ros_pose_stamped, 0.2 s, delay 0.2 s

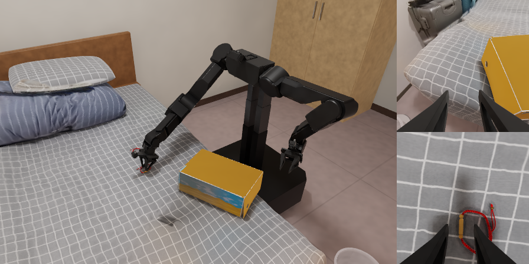R 634 -60 32, 36 5 -93, 12 -99 0, 33. L 153 472 173, 85 37 -38, 39 -92 -2, 39. Camera 1067 1112 1097, -46 -69 -56, -83 55 0
right_pose: {position: {x: 0.6341, y: -0.0598, z: 0.0316}, orientation: {x: -0.981, y: -0.060, z: -0.185, w: 0.013}}
right_gripper: {position: 0.0333}
left_pose: {position: {x: 0.1527, y: 0.4720, z: 0.1730}, orientation: {x: -0.814, y: -0.159, z: -0.545, w: 0.121}}
left_gripper: {position: 0.0393}

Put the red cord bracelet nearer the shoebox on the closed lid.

right_pose: {position: {x: 0.6266, y: -0.0594, z: 0.0131}, orientation: {x: -0.982, y: -0.051, z: -0.179, w: 0.011}}
right_gripper: {position: 0.0340}
left_pose: {position: {x: 0.1526, y: 0.4720, z: 0.1730}, orientation: {x: -0.815, y: -0.160, z: -0.544, w: 0.121}}
left_gripper: {position: 0.0398}
